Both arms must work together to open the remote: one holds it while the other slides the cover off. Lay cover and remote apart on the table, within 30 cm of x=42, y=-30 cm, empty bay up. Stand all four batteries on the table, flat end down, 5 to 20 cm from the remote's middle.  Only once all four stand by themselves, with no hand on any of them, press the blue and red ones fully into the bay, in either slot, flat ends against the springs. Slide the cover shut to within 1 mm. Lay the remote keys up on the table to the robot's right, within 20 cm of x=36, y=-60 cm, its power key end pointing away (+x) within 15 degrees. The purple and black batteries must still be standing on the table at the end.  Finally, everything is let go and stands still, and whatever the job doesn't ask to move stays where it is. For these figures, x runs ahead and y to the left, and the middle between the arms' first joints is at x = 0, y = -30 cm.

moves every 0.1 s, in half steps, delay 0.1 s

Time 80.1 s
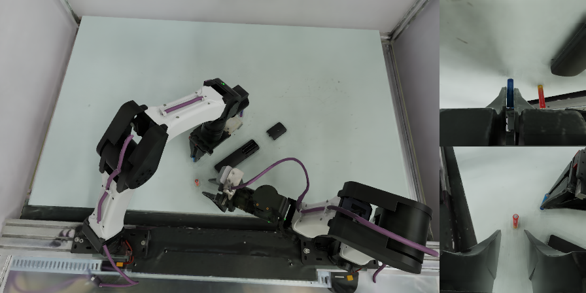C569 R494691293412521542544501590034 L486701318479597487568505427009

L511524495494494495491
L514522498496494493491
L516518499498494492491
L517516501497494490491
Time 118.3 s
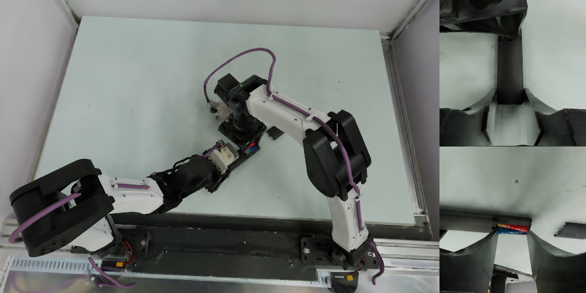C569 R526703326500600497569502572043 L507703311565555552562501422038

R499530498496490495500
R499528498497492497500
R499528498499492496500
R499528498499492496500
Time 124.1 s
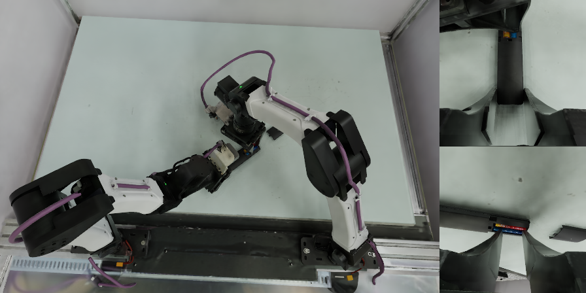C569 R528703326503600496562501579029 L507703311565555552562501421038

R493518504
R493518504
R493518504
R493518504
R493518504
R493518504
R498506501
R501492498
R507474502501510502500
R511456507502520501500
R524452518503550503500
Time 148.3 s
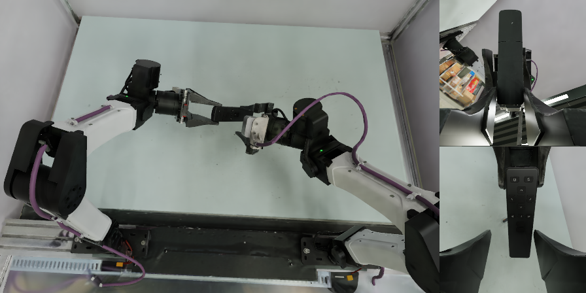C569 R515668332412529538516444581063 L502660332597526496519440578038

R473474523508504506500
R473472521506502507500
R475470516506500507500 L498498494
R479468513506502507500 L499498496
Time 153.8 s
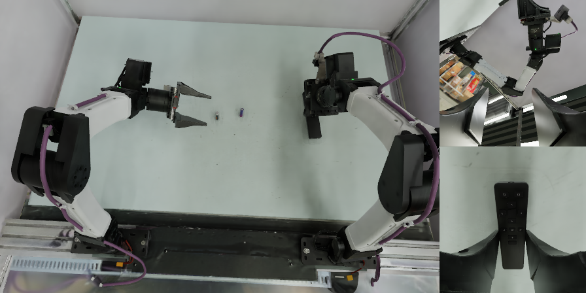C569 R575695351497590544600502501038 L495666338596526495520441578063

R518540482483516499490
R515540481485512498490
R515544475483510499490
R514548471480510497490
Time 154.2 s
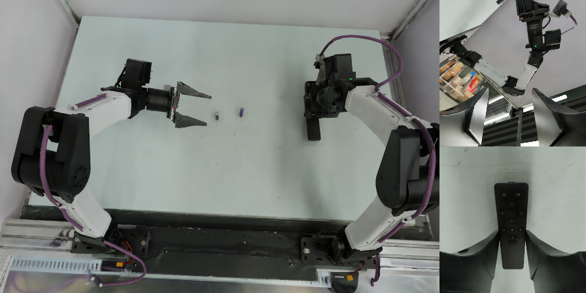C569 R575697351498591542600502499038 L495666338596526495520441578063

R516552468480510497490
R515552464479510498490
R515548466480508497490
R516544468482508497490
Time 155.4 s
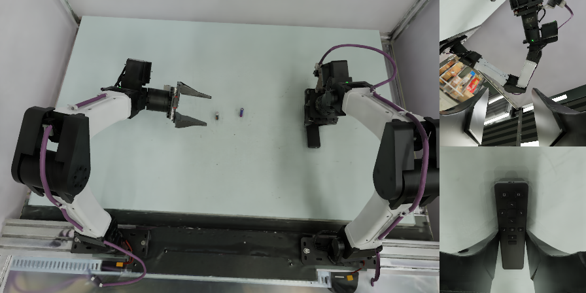C569 R577704347501594535600501495038 L495666338596526495520441578063

R500500494
hold
hold
hold
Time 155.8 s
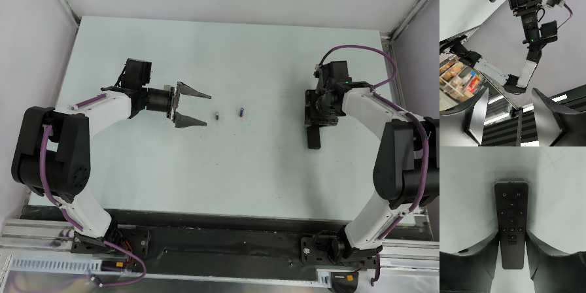C569 R577704346502594533600500494038 L495666338596526495520441578063

R498498501500498500533
R498498501500498500533
R498498501500498500531
hold
R499498504
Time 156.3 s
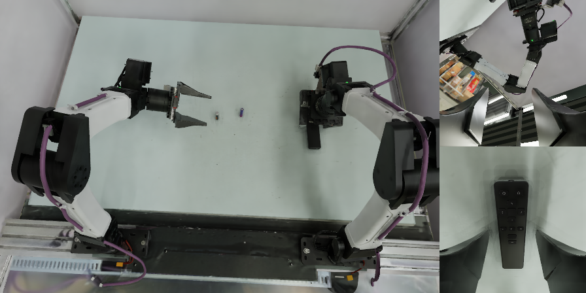C569 R577704346502595533600500494069 L495666338596526495520441578063

R499498504
R499498504
R499498504
R499498504
R498486501
R499474498498500501500
R499458496
R499444498
R499414498501500502500
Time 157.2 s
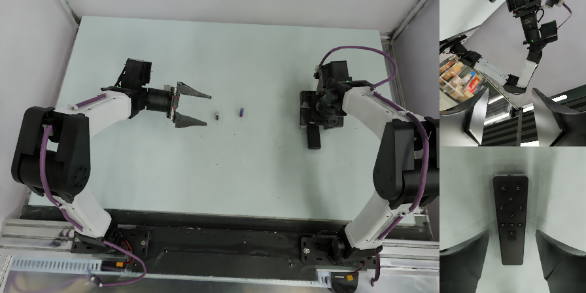C569 R577703344502596529600500494069 L495666338596526495520441578063

R499388490
R498368492
R498360492509500502500
R498382494509500502500
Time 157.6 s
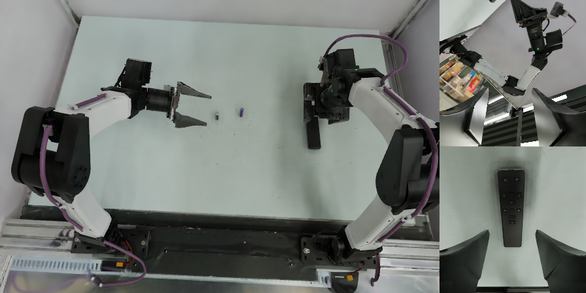C569 R577689345502595531600500494069 L495666338596526495520441578063

R498406492506500500500
R499440490
R499460490
R498470494
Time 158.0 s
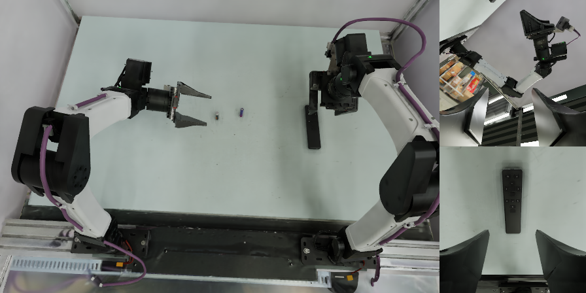C569 R577681344502595531600500494069 L495666338596526495520441578063

R498470499
R498470501507500502500
R499470502509500502500
R497470505509500502500
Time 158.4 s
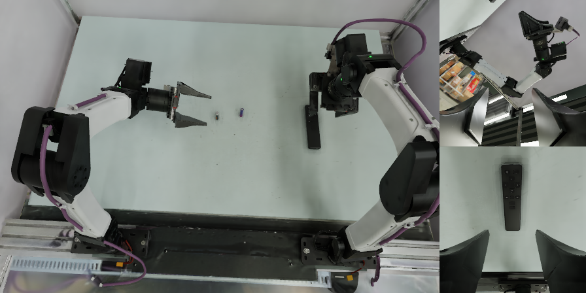C569 R577680343502595530600500494069 L495666338596526495520441578063

R498476507507500502500
R497486505
hold
R499508496
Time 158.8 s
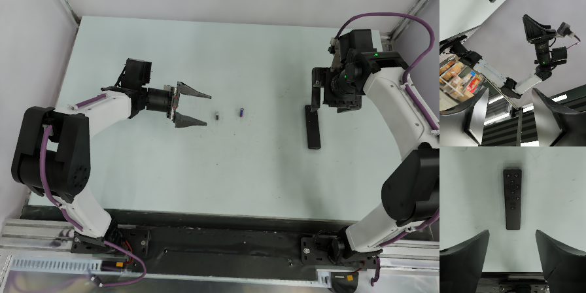C569 R577676345502594534600501494069 L495666338596526495520441578063

R499508498
R499508498
R501506498
R501508498
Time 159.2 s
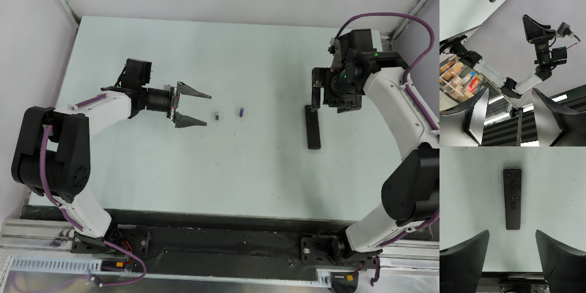C569 R577676345502594534600500494069 L495666338596526495520441578063

R501508498
R501506498
R501506498
R501506498
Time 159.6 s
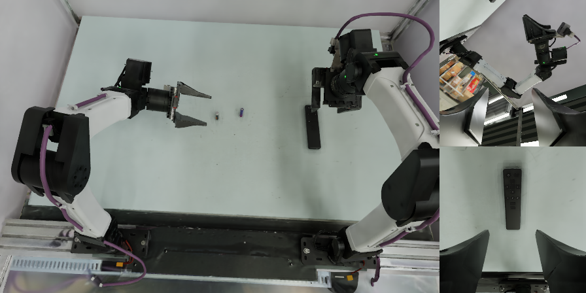C569 R577676345502594534600500494069 L495666338596526495520441578063

R499506498
R499506498
R499506498
R501506498
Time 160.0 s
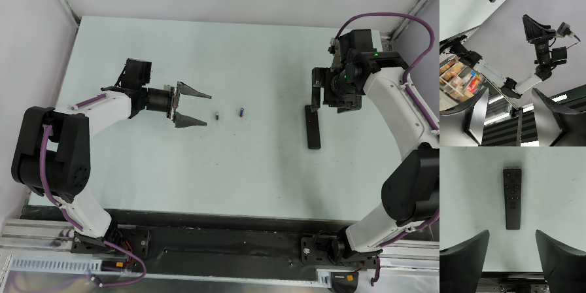C569 R577676345502594534600501494069 L495666338596526495520441578063

R499506498
R501506498
R501506498
R499506498
R501506498
R501506498
done
